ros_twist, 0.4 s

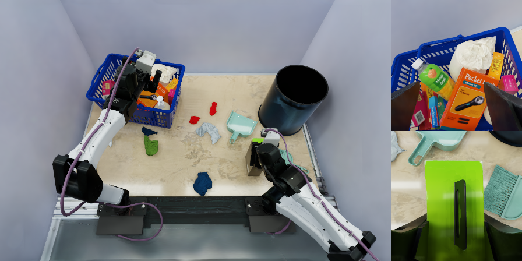R 186 -258 145, 80 -3 -60, -1 -100 3, 48. L 457 210 326, 96 -14 -22, -21 -92 -33, 89. Camera -163 9 978, 48 -1 -88, 0 -100 1

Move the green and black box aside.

right_twist: {linear: {x: -0.001, y: -0.003, z: -0.006}, angular: {x: 0.00, y: 0.00, z: -0.01}}
right_gripper: {position: 0.004}
left_twist: {linear: {x: 0.000, y: 0.000, z: 0.000}, angular: {x: 0.00, y: 0.00, z: 0.00}}
left_gripper: {position: 0.089}
